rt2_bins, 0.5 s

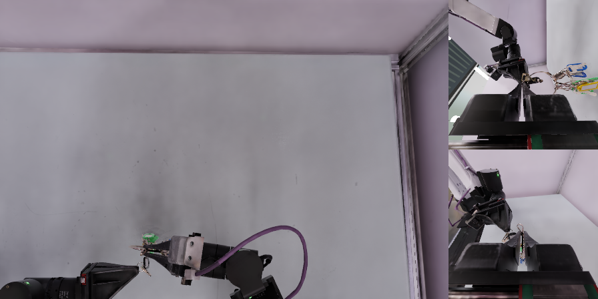R 301 -6 200, 13 99 -1, 99 -13 -2, 8. L 257 25 193, 1 -100 0, 26 0 -96, 1. Camera 322 -140 1016, 20 0 -98, 2 -100 0

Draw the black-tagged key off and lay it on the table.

0 128 128 128 128 128 128 239 128 128 128 128 128 128 255
